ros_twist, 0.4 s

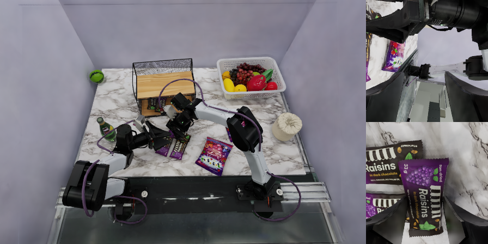R 299 58 23, 1 46 -89, 90 -39 -20, 52. L 222 108 138, 45 -88 -17, 13 -12 98, 61. Camera -180 47 954, 51 -1 -86, -2 -100 0

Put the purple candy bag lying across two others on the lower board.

right_twist: {linear: {x: 0.034, y: -0.072, z: 0.127}, angular: {x: 0.11, y: -0.13, z: 0.48}}
right_gripper: {position: 0.048}
left_twist: {linear: {x: 0.000, y: 0.000, z: 0.000}, angular: {x: 0.00, y: 0.00, z: 0.00}}
left_gripper: {position: 0.062}
